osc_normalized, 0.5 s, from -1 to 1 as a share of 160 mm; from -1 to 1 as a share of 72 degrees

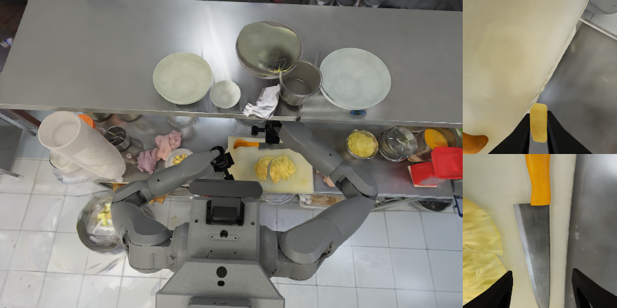R 543 -204 131, -1 2 -100, 100 -1 -1, 53. L 395 22 91, 5 -13 -99, -42 90 -14, 15. Camera 24 -9 1409, 32 0 -95, 4 -100 1

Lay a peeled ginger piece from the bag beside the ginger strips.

[0.000, 0.000, 0.000, 0.000, 0.000, 0.000, -0.21, -0.001, -0.393, -0.212, -0.011, -0.002, -0.003, 1.00]
